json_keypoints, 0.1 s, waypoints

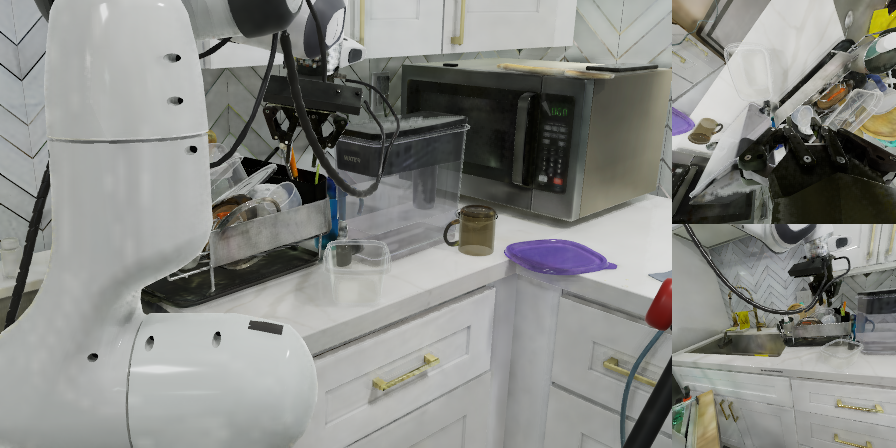R 659 -115 233, 35 10 -93, 8 99 14, 40. Camera -475 -126 474, 95 -4 -30, -4 -100 0
{"arm": {"points": [617.4, -127.2, 344.4, 656.7, -144.6, 228.4, 661.6, -85.5, 236.7]}}

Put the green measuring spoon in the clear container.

{"arm": {"points": [642.3, -142.4, 347.7, 686.5, -158.9, 233.4, 691.3, -99.4, 242.6]}}
